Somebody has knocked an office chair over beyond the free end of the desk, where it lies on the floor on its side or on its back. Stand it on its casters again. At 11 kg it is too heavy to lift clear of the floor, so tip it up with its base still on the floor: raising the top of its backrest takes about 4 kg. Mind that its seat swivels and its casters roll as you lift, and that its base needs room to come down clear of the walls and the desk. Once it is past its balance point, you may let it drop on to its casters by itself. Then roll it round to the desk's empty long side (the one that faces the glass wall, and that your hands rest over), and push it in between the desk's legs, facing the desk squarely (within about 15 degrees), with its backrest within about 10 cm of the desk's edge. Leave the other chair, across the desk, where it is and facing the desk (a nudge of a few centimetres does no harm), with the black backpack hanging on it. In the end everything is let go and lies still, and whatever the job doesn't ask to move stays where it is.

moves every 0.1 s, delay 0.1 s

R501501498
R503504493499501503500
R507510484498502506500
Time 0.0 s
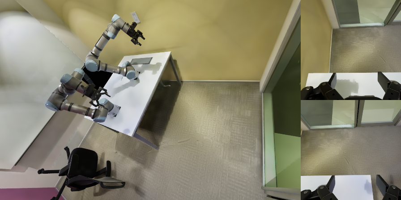C547 R351636386544587479456501410087 L424636541545587480458502409088

R512517473497503510500
R515525461496505515500
R518534448496506519500
R519544436496507523500
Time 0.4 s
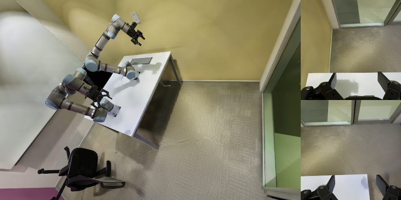C547 R353639381537590476454496411087 L424636541545587480458502409088

R517554423496508527500
R513565412497508531500
R507577402498508534500
R498589394501508536500
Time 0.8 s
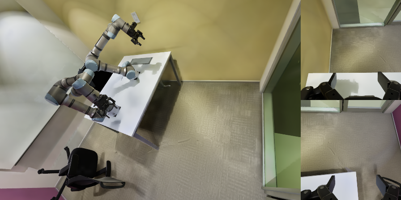C547 R358651364516595471451482415087 L424636541545587480458502409088

R495572417501506528500
R486581413503505529500
R475591410506505531500
R478574428505504524500
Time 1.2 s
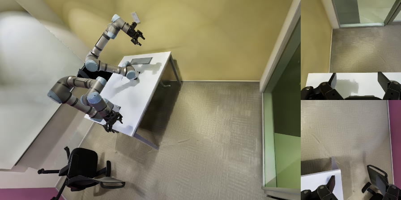C547 R357670341489595472452470417087 L424636541545587480458502409088

R466588421508504527500
R454601417510504529500
R460582434509503524500
R447597430512504526500
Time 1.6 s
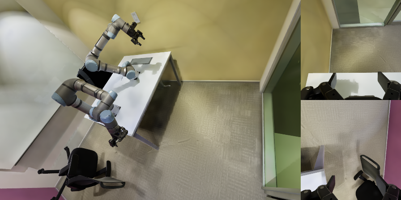C547 R350691322466592478457464417087 L424636541545587480458502409088

R434608431514504527500
R444588446512503522500
R431600446515503523500
R420607451517503523500
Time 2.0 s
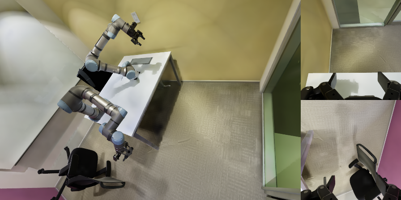C547 R336714306447584488462464415087 L424636541545587480458502409088

R434586463514502518500
R424595466516503519500
R418599472518503519500
R434578479514502515500
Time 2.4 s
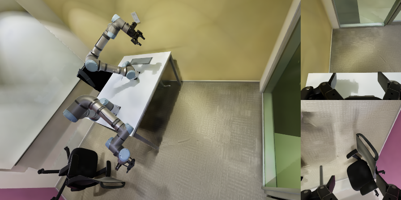C547 R319737296433575500466469411087 L424636541545587480458502409088

R427583484516502515500
R426582489516502514500
R423583493517502513500
R427578497516502512500
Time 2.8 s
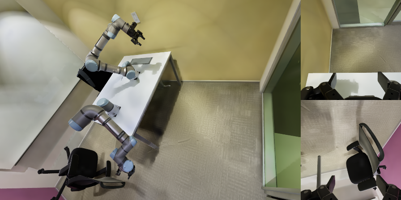C547 R302757291424565510467477408087 L424636541545587480458502409088

R437566501514502510500
R452549502511502507500
R469532502507501505500
R482519502504501503500
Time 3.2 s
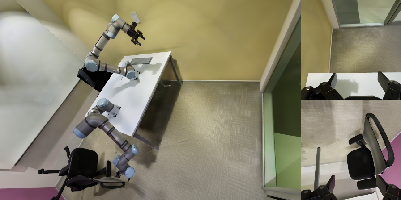C547 R286773291419556519468485407087 L424636541545587480458502409088

R491510501
R495505500
R498503500
R499502500
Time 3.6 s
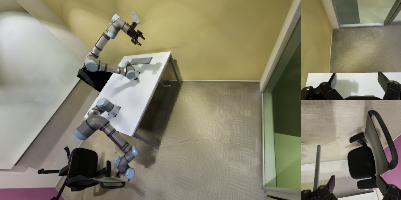C547 R283776291418554521467486406087 L424636541545587480458502409088

hold
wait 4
R498504495501499500500
R493515480501496501500
R484533460502493502500
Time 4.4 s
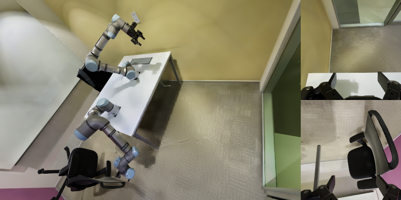C547 R283777291418554521467487406087 L424636541545587480458502409088

R473554439504489504500
R460574422505485506500
R446591412507483508500
R454574431505486507500
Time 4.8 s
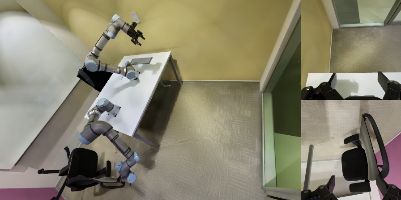C547 R277788278415551515475488404087 L424636541545587480458502409088

R445581433506485509500
R437584440507485510500
R430589445508485511500
R427587453508485512500
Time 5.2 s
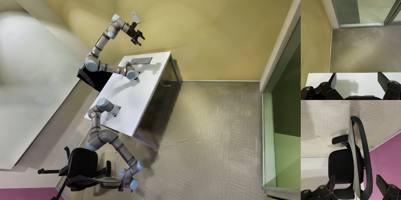C547 R264808261411544507489492401087 L424636541545587480458502409088

R432576465508487511500
R446558477506490509500
R464538487504494506500
R479522494502497504500
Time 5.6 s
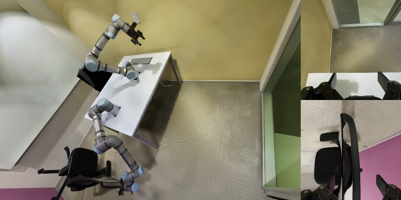C547 R248827251407536499500498400087 L424636541545587480458502409088

R489511497
R495505499
R497502499
R499501500
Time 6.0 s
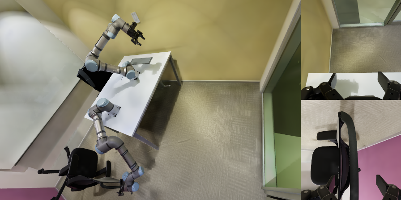C547 R245831250406533498502499400087 L424636541545587480458502409088

hold
hold
hold
hold
R495502500501500500460
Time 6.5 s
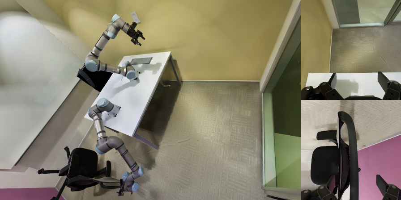C547 R244831250406533498502499400087 L424636541545587480458502409088

R489505500501499500460
R484508500501499500460
R480510500
R479511500500500500465
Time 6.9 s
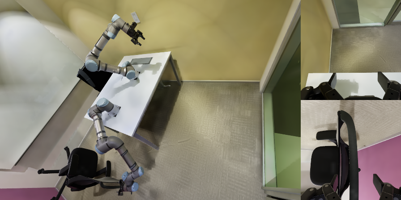C547 R242832250406533497502499400069 L424636541545587480458502409088

R478511500500500500480
R478511500500500500494
R480509499500500500494
R481508499
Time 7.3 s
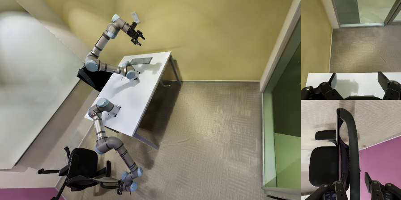C547 R237835250406533497503500400043 L424636541545587480458502409088

R482507499
R483506499
R484506500
R485505500
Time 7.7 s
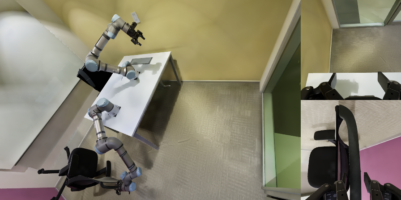C547 R233836250406533497503500400041 L424636541545587480458502409088

R486505500
R488505500
R489504499
R490504499
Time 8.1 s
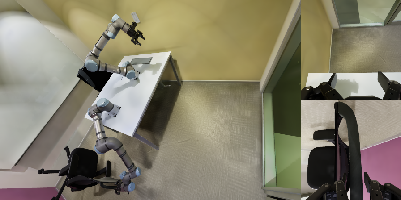C547 R229838250406533497503500400041 L424636541545587480458502409088

R491503499
R492503499
R493502500
R493502500
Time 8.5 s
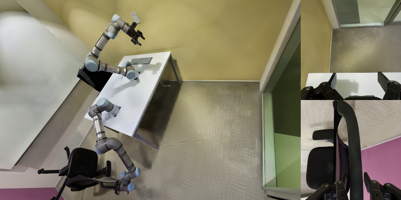C547 R227839250406533497503500400041 L424636541545587480458502409088

R494502500
R494502500
R495502500
R495502500
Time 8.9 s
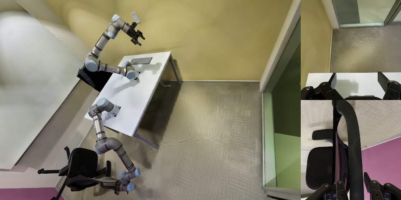C547 R226839250406533497503500400041 L424636541545587480458502409088

R496502499
R496502499
R496501500
R496501500
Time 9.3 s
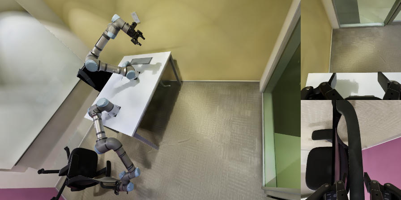C547 R225839250406533497503500400041 L424636541545587480458502409088

R496501500
R496502500
R496502500
R496502500
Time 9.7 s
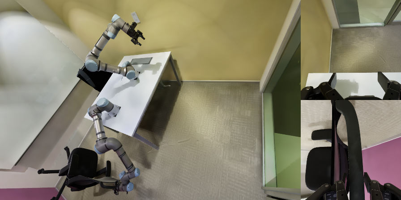C547 R224840250406533497503500400041 L424636541545587480458502409088

R497501499500500500460
R498501500500500500460
R499500500500500500460
hold
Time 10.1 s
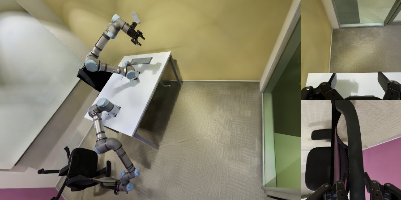C547 R223840250406533498503500400036 L424636541545587480458502409088

R499500500500500500469
R499500500500500500473
R499500500500500500473
R499500500500500500473
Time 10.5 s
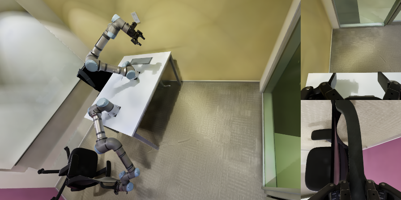C547 R223840250406533497503500400027 L424636541545587480458502409088

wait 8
R499494500499500499490
R498488499498501499490
R497482499496501499490
R496477498495502498490
R496473496494502498490
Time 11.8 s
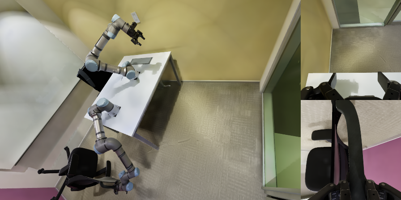C547 R223839250406534498502499400027 L424636541545587480458502409088

R497471494493502498490
R498470493493501498490
R498469493493501498490
R499474493494501499490
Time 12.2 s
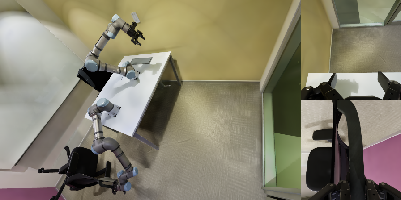C547 R221834251406535498501495400027 L424636541545587480458502409088

R499474494493501499490
R500474494492502499490
R500472494491502499490
R500471494490502499490
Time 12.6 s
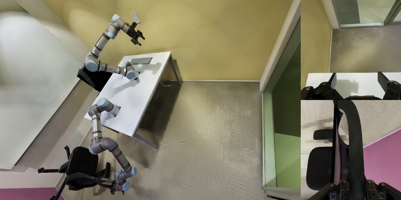C547 R221829250407536497499490400027 L424636541545587480458502409088

R500469494489502499490
R500469493488502499490
R500469493488502499490
R501469493488502499490
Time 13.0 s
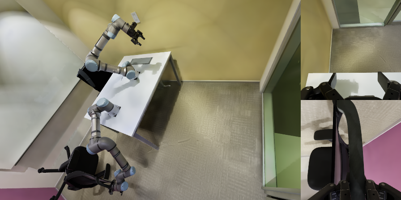C547 R220824250407536496497483402027 L424636541545587480458502409088

R501468494488502499490
R501468494487502499490
R501468494487502499490
R501468494486503500490
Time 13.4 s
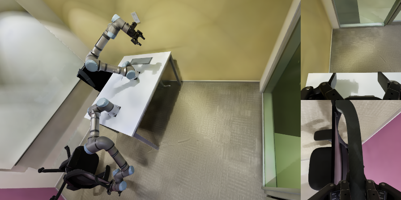C547 R220818250407537495495474403027 L424636541545587480458502409088

R501472495488502500490
R499474495489503500490
R497475496489504500490
R496476496489504500490
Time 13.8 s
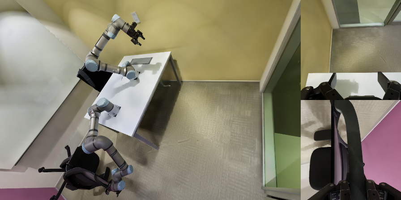C547 R219813250407536494493466406027 L424636541545587480458502409088

R494477496489505500490
R494480497491504500490
R494482497493504500490
R494484498495503500490
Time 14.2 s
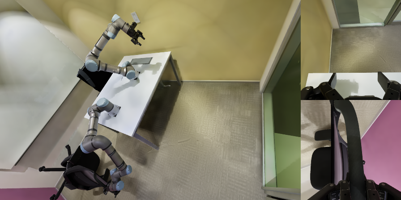C547 R218809250407536494490459410028 L424636541545587480458502409088

R494486498496502500490
R494487498496502500490
R494487498496502500490
R494488498496502501490
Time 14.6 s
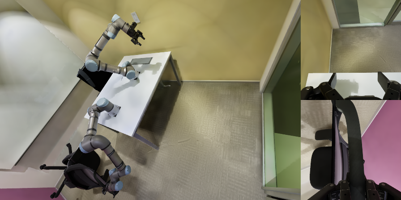C547 R216806250407536495487456411027 L424636541545587480458502409088

R494488499496502501490
R494488499496502501490
R494489500496502501490
R494489500496503501490
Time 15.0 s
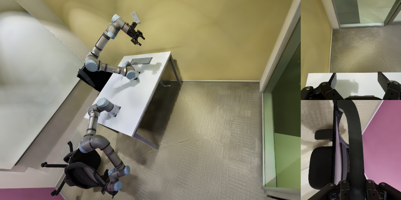C547 R215805251407535496486454412027 L424636541545587480458502409088

R494489500496503501490
R494489501496503501490
R494489501496503501490
R493489501496503501490
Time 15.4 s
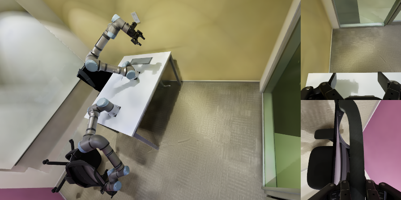C547 R213803252406535498484451414027 L424636541545587480458502409088

R493489501497503501490
R495491500497502501490
R497492499
R498493498
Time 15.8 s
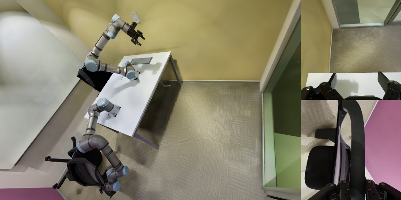C547 R212802253406534499483449416027 L424636541545587480458502409088

R499494497
R500495497
R501495497
R501496497
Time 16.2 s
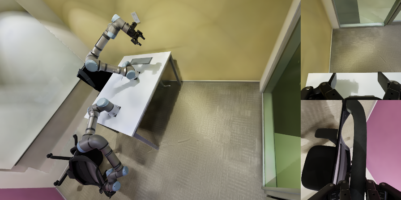C547 R211802253406534499482448416029 L424636541545587480458502409088

R500500500500500500470
R500500500500500500468
R500500500500500500468
R500500500500500500468
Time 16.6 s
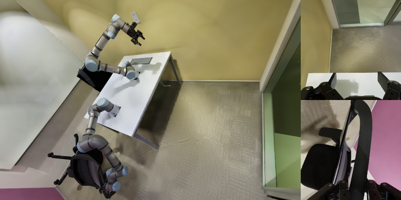C547 R211802253406533499482448416031 L424636541545587480458502409088

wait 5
R500500500499500500490
R499499500
R499499500498501500490
R499499500497501500490
R499499500496502500490
R499498500495502500490
R498498500494503500490
